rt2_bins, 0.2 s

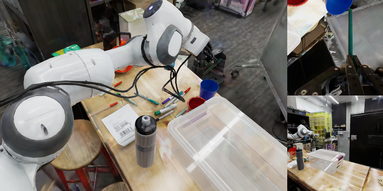R 734 380 270, 68 -24 -69, 61 70 37, 6. Camera 159 -11 772, 38 57 -73, 83 -55 0

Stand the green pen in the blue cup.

0 143 129 111 112 130 136 255
